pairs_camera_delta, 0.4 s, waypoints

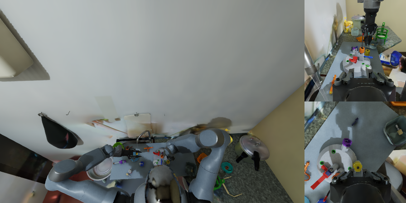R 154 537 1075, 1 70 72, 63 55 -54, 20. L -105 480 1058, 86 28 42, 11 71 -70, 34. Camera 1313, -1 -70 -72

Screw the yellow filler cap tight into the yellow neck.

R: position x=-1 y=+4 z=-1 rotation rx=-0.3 ry=-0.7 rz=-0.8 grip=+1 | L: position x=+0 y=+0 z=+0 rotation rx=-0.1 ry=+0.0 rz=+0.0 grip=-1
